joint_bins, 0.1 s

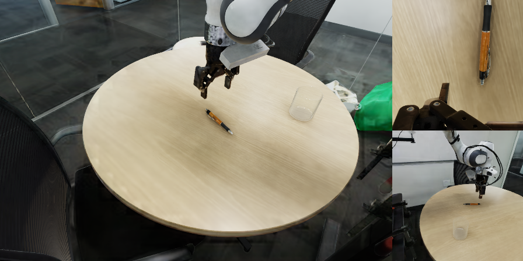R joints 0 50 0 -89 -1 139 23, 701 4 95, 0 0 -100, 39 92 0, 88. Camera 445 538 512, 37 -61 -70, -85 -53 1

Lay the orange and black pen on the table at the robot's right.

128 128 128 128 128 128 128 255
